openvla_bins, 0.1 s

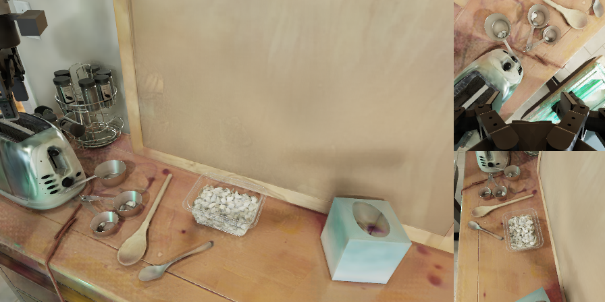R -392 -86 524, -7 84 54, 35 53 -77, 77. Camera 547, 4 -82 -57

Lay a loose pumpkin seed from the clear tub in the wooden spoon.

148 135 132 129 135 132 107
